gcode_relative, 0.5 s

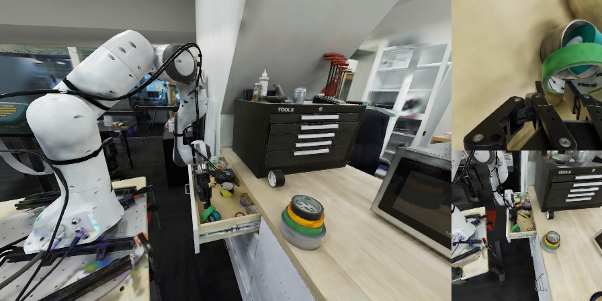R 403 69 -100, -4 -53 -85, -65 -63 42, 27. Camera 177 -538 457, 44 82 -36, 89 -46 3

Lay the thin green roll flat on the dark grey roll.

G91 G1 X0.3 Y-2.3 Z-3.2 A0.0 B0.0 C0.0 S26.8
